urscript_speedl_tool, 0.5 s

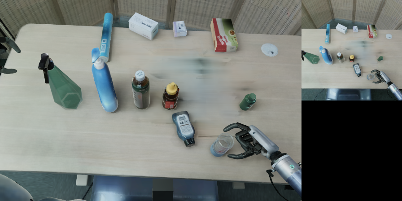R 257 755 236, -100 1 -1, -1 0 100, 77, tips -47 77 126, -59 142 132, -60 81 85, -71 68 75, -75 71 47. L -420 590 446, 69 71 12, -4 -14 99, 59, tips -10 83 127, 3 135 140, 8 93 80, 28 73 79, 50 83 86. Camera 848, 0 89 46, 100 0 0

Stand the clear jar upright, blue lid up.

speedl(in_tool([-0.001, -0.001, 0.025, 0.00, 0.00, 0.00]), a=5) # right
rq_move(46) # right
set_thumb([0.000, 0.000, 0.000]) # right
set_index([0.000, 0.000, 0.000]) # right
set_middle([0.000, 0.000, 0.000]) # right
set_ring([0.000, 0.000, 0.000]) # right
set_little([0.000, 0.000, 0.000]) # right
speedl(in_tool([0.000, 0.000, 0.000, 0.00, 0.00, 0.00]), a=5) # left
rq_move(89) # left
set_thumb([0.000, 0.000, 0.000]) # left
set_index([0.000, 0.000, 0.000]) # left
set_middle([0.000, 0.000, 0.000]) # left
set_ring([0.000, 0.000, 0.000]) # left
set_little([0.000, 0.000, 0.000]) # left
